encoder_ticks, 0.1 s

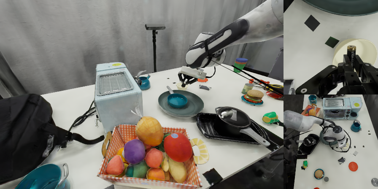R joints 2 74 -21 -59 31 147 38, 814 -152 40, 29 -4 -95, 85 47 24, 14. Camera 413 511 434, 68 -50 -53, -62 -79 -6
2073,2890,1812,1380,2406,3717,2477,14

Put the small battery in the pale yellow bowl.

2073,2924,1805,1422,2399,3710,2492,0
